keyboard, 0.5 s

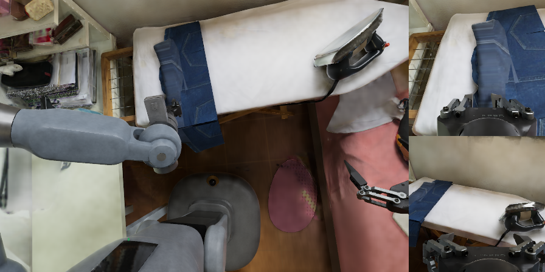R 242 473 11, -33 58 75, 92 0 40, 103. L -256 674 184, -24 80 55, 97 18 16, 33. Camera 748, -19 98 9, 98 19 0

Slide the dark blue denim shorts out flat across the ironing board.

L> a1 f5 w1 x33
